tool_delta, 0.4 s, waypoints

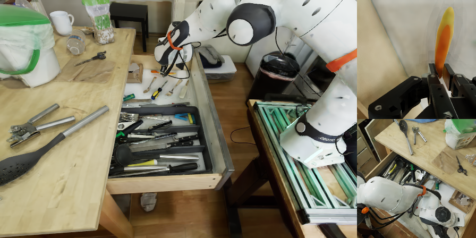R -52 625 925, -23 93 29, -25 23 -94, 12. Camera 457, 6 75 66, 100 -7 0

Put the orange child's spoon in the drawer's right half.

R500500503500500500488
